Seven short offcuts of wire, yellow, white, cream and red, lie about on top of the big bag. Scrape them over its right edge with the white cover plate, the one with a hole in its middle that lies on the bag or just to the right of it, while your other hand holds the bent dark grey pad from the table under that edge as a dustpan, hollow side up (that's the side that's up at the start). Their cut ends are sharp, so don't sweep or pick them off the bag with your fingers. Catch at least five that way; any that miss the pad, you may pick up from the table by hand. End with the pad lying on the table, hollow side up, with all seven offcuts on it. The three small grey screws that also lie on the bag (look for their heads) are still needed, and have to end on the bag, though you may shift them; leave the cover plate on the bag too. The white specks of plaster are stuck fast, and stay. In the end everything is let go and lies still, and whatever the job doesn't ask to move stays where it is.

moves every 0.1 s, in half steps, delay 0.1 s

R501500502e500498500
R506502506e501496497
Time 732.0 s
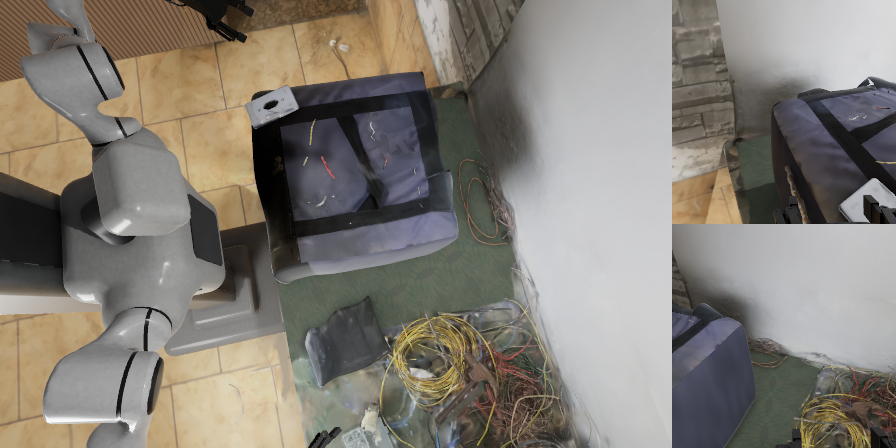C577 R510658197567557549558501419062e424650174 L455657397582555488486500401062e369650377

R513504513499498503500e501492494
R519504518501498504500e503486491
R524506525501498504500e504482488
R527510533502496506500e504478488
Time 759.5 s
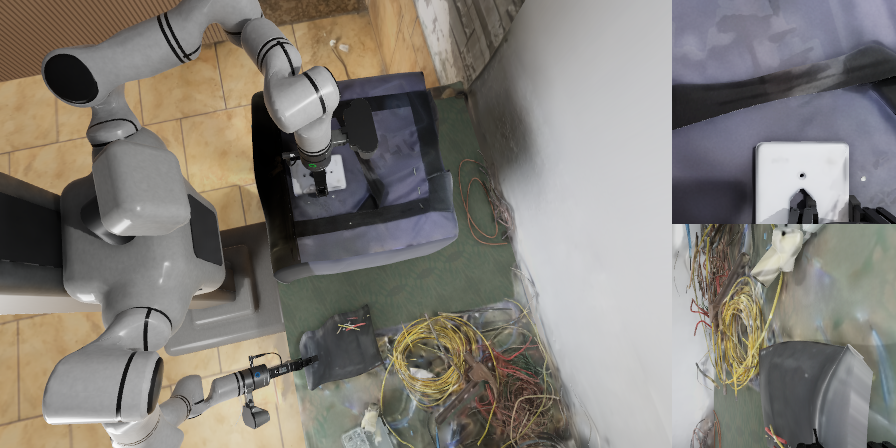C577 R489766215583551522451586485027e420670196 L494686319500600501520501402032e465611361

R500502500500500500519 L500500500500500500508
R498504501498500501513
R499506498500500500522 L500502500
R499504498500500500516
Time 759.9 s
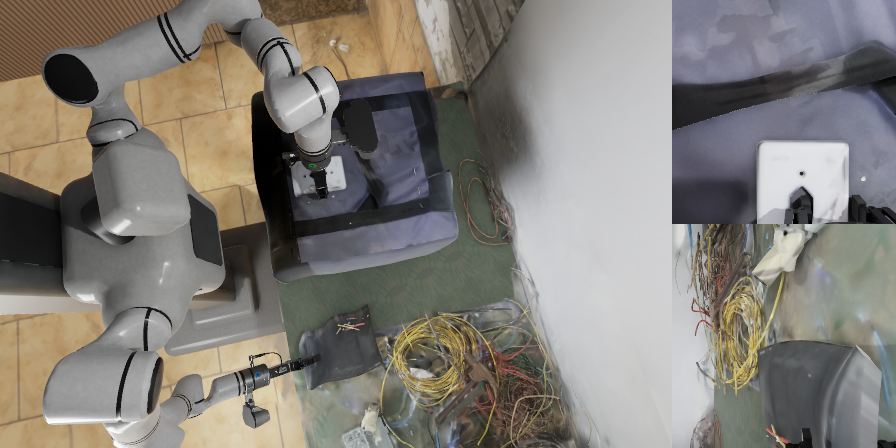C577 R490766215583551522451586485049e420670196 L494686319500600501520501402041e465611361

R483498497498498501509 L500492500
R469492494 L500482500
R453490483 L501470502
R447486485 L499464503
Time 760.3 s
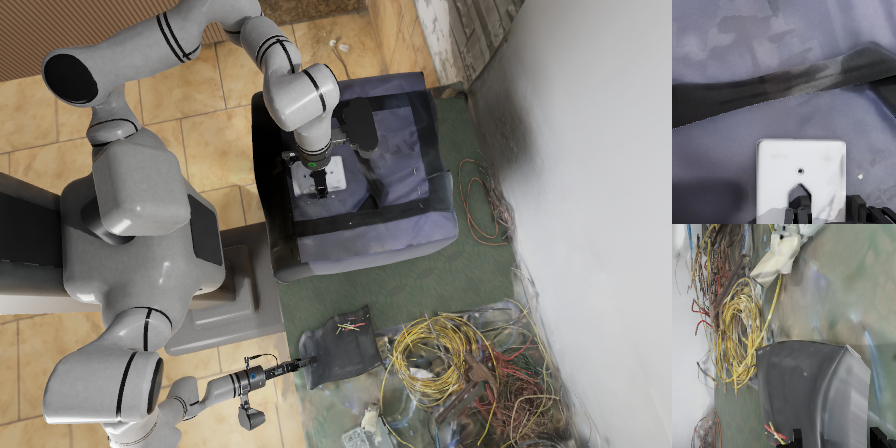C577 R486765214583551523451586485061e418669195 L494684319499600500520500402041e465610361

R451476484496496505500 L493454507
R459466486495490511500 L483450511
R475454488494484516500 L473448521
R485448488490480521500 L462450526
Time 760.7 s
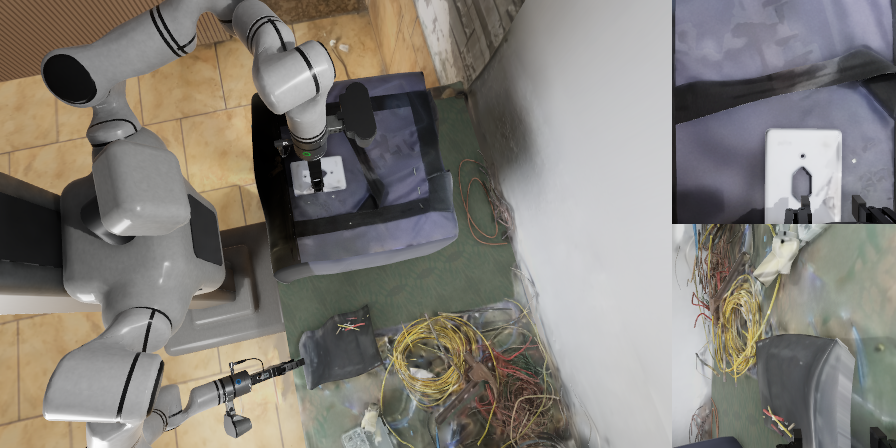C577 R478761213581553525450585483061e412663190 L492677319499600500520500402041e464606361

R494440487491478523500 L463454527
R491442487489478524500 L466460528
R492450488489480519500 L471466522
R493458493492482517500 L476472518e474466522
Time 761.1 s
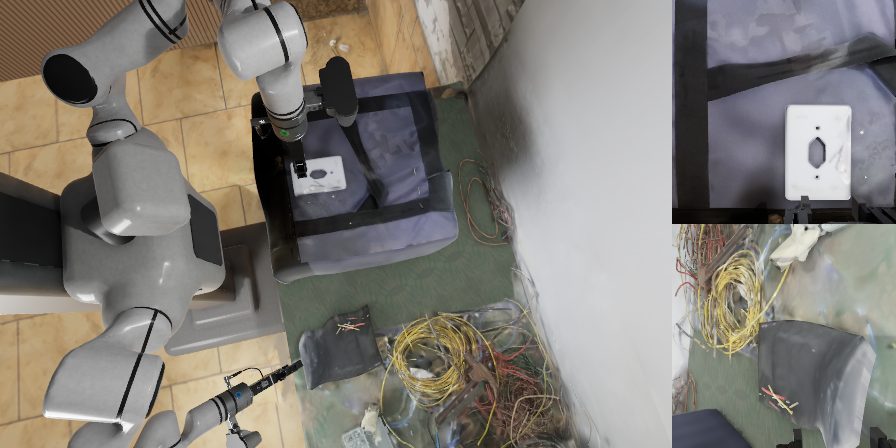C577 R477748213566568533440574468061e413641173 L484667324500600500520500402041e460600367

R493472493494488513500e528446474 L483480514e476466518
R498480494494490509500 L492482510
R498492497496496505500 L496490505
R499498496 L497496502
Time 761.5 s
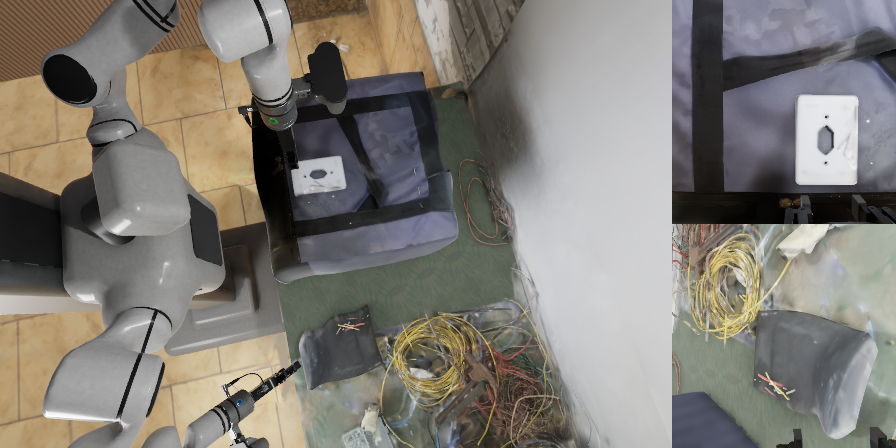C577 R476742212557574536437567461061e417630168 L481663326500600500520500402041e457595370

R496502498
hold
hold
hold
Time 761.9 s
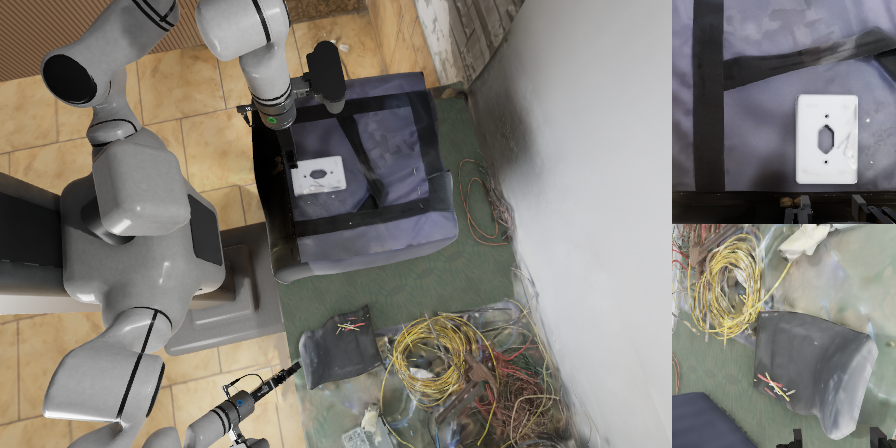C577 R476742212557574535437567460061e417630168 L481663326500600500520501402041e457595370

hold
hold
hold
hold
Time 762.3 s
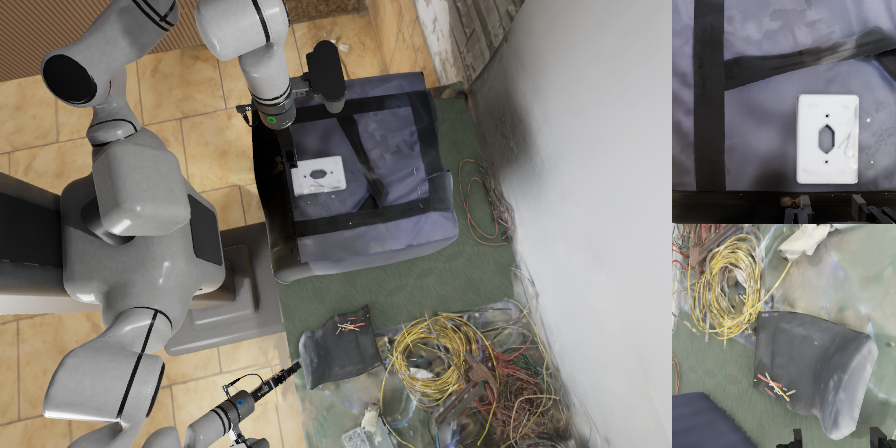C577 R476742212557574535437567460061e417630168 L480663327500600501520501402041e457595370

hold
hold
hold
hold
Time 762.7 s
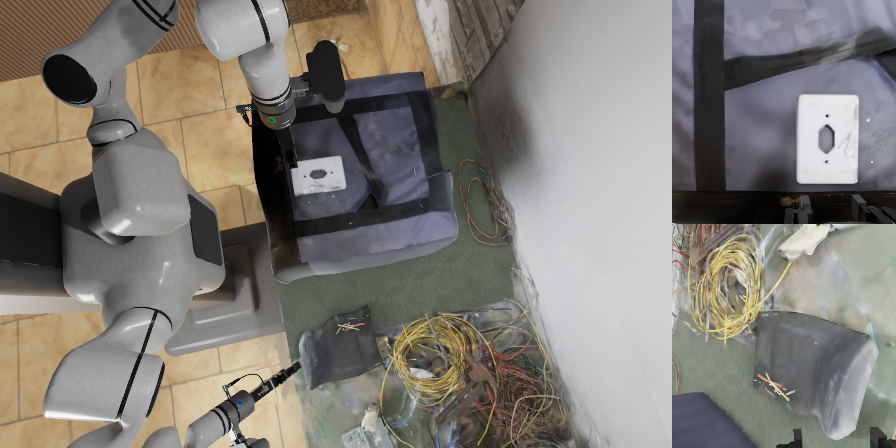C577 R476742212557574535437567460061e417630168 L480663327500600501520501402041e457595370

hold
hold
hold
hold
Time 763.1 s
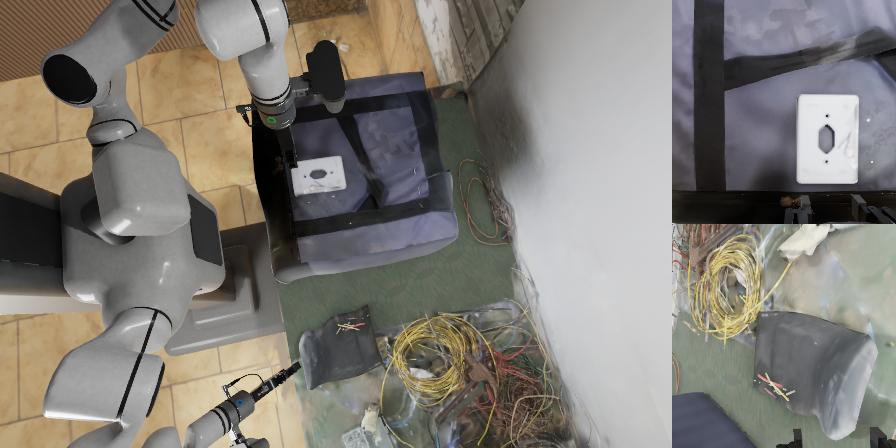C577 R476742212557574535437567460061e417630168 L480663327500600501520501402041e457595370

done
